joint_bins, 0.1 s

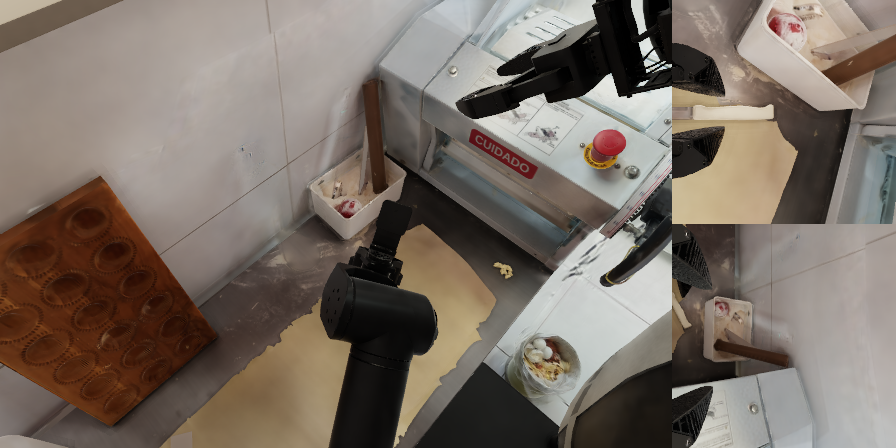R joints 34 -121 -71 -134 -168 14 -76, 438 -149 414, 71 0 -70, 0 -100 0, 92. L joints -38 26 -46 -116 23 74 -23, 462 -39 48, 32 -58 -75, -91 -41 -6, 30. Camera 241 324 804, 38 -39 -84, -71 -71 1

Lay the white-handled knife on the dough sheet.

128 128 128 128 128 128 128 255 129 127 126 131 127 124 129 85
